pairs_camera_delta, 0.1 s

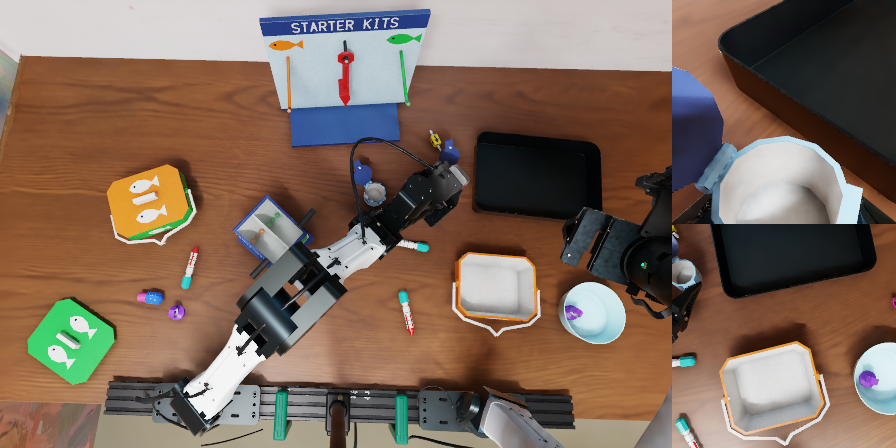R 345 22 518, 16 -21 97, 94 32 -9, 97. L 239 -84 862, 74 -43 52, 59 78 -19, 49. Camera 874, 0 -25 -97

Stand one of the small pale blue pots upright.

R: position x=+0 y=+0 z=+0 rotation rx=+0.1 ry=+0.0 rz=+0.0 | L: position x=-7 y=+8 z=+17 rotation rx=-1.6 ry=-1.4 rz=-1.2 grip=-42
